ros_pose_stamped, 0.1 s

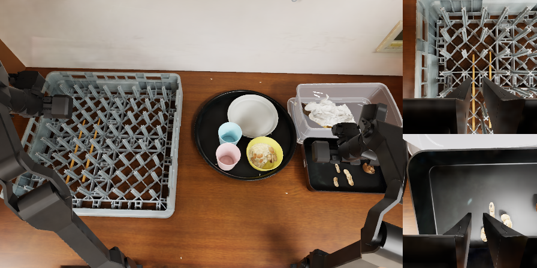R 330 -382 69, 14 -6 -99, -8 -100 5, 14. L 434 477 200, 38 0 -92, -3 -100 -1, 13. Camera 56 40 805, 44 0 -90, 0 -100 -1
right_pose: {position: {x: 0.3298, y: -0.3821, z: 0.0688}, orientation: {x: 0.996, y: -0.040, z: 0.072, w: 0.027}}
right_gripper: {position: 0.0143}
left_pose: {position: {x: 0.4339, y: 0.4770, z: 0.2001}, orientation: {x: -0.981, y: 0.018, z: -0.195, w: 0.004}}
left_gripper: {position: 0.0134}

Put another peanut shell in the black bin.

right_pose: {position: {x: 0.3463, y: -0.3068, z: 0.0715}, orientation: {x: 0.999, y: -0.025, z: 0.034, w: 0.005}}
right_gripper: {position: 0.0160}
left_pose: {position: {x: 0.4339, y: 0.4771, z: 0.2001}, orientation: {x: -0.981, y: 0.019, z: -0.194, w: 0.004}}
left_gripper: {position: 0.0135}
